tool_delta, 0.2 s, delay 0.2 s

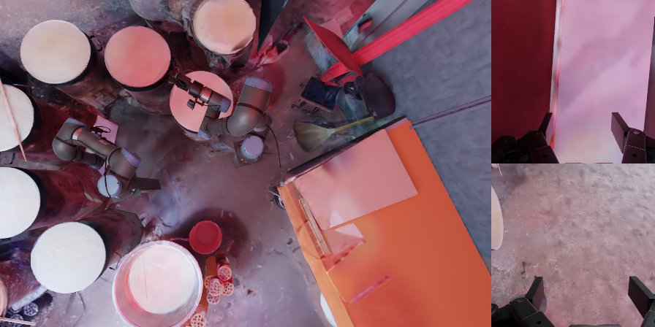R -236 1257 530, -90 -19 39, 18 -98 -8, 87. L -979 2200 362, -41 91 11, 89 42 -17, 64. Camera 2408, 10 99 9, 99 -10 0

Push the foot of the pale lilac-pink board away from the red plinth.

R500500500500500500501 L513500414500500500523
